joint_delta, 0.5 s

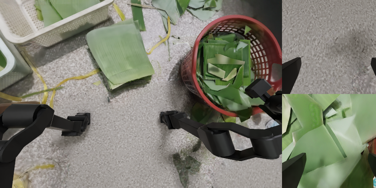R joints 110 90 101 -86 -3 -26, 110 -522 259, 13 -23 -97, -70 -71 8, 77. L joints -1 69 74 -45 0 0, -346 237 297, -77 1 -64, 2 100 0, 86. Camera 125 -5 673, 2 -12 -99, 0 -99 12

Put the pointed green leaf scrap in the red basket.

R302334491498499500501
